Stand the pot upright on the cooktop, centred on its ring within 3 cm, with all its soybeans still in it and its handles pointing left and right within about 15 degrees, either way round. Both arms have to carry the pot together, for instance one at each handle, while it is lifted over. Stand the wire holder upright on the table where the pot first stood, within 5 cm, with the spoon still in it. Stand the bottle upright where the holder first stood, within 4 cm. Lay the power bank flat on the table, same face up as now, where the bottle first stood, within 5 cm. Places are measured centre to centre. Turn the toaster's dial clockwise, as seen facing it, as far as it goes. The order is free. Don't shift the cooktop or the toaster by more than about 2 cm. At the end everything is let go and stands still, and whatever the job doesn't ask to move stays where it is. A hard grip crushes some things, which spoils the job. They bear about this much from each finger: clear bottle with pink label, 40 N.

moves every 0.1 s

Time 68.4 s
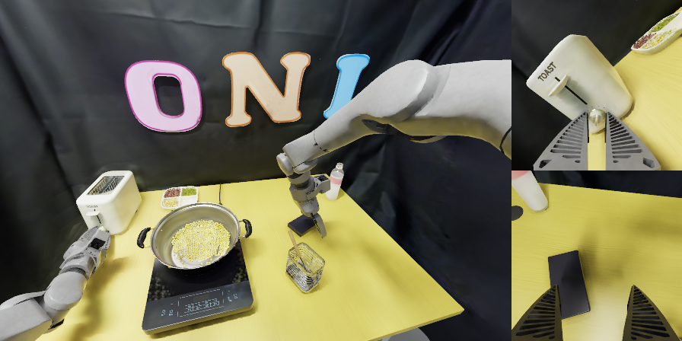C530 R563647400537591516537502407119e567519328 L360653391464528589575566510036e385565259 E500530

L500500500500500500515
hold
hold
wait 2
L505496488
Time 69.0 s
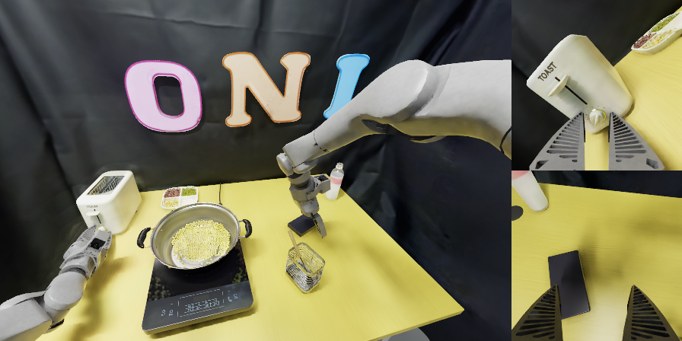C530 R563647400537591516537502407119e567519328 L360652390464528589575566510044e384564259 E500530

L509493476
L509494469
L509495470
L505498482
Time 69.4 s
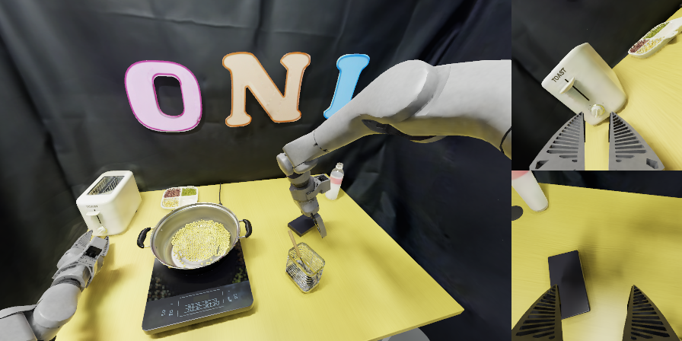C530 R563647400537591516537502407119e567519328 L364649382464528589574566510044e382559255 E500530

L501501492e498498492
L499500498e500501494
L502505496
L502503498
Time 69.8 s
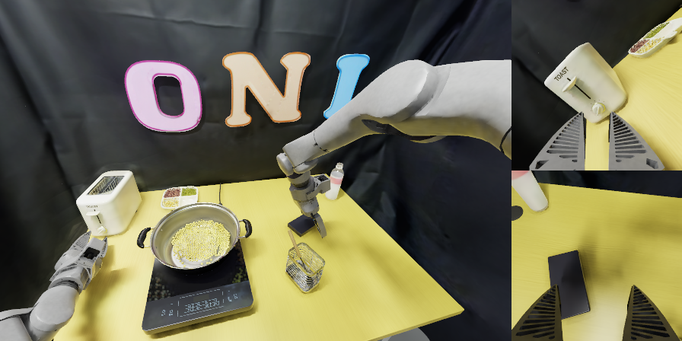C530 R563647400537591516537502407119e567519328 L364649380463528589574566510044e382559254 E500530

L501502499
hold
hold
hold
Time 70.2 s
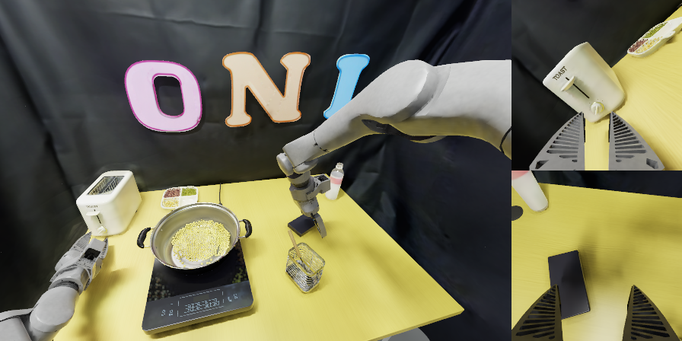C530 R563647400537591516537502407119e567519328 L364649380464528589575566510044e382559253 E500530

hold
hold
hold
hold
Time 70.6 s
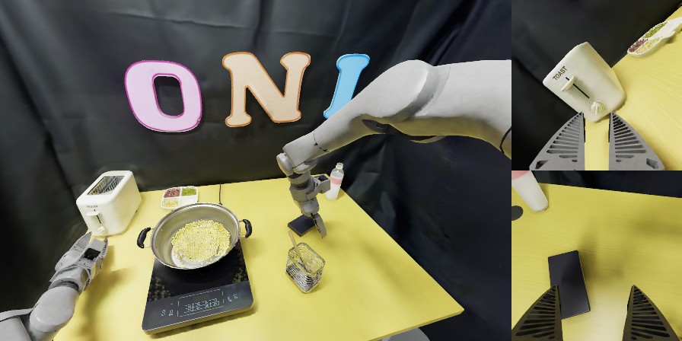C530 R563647400537591516537502407119e567519328 L364649380464528589575566510044e382559253 E500530

hold
hold
hold
hold
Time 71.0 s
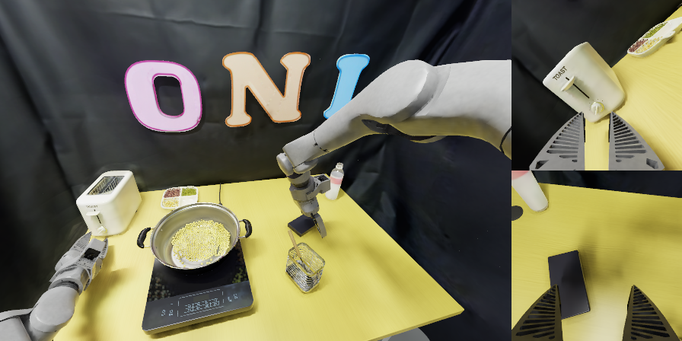C530 R563647400537591516537502407119e567519328 L364649380464528589575566510044e382559253 E500530

hold
hold
hold
hold
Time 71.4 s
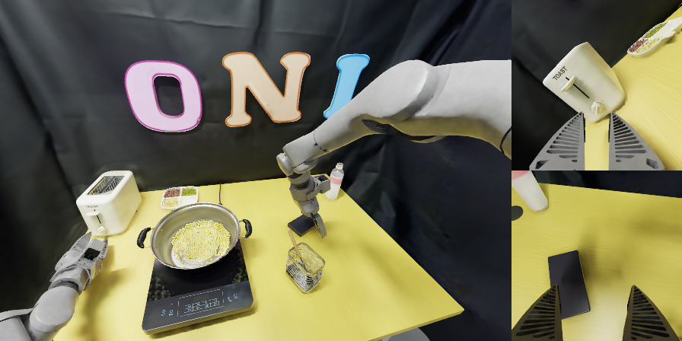C530 R563647400537591516537502407119e567519328 L364649380464528589575566510044e382559253 E500530

done
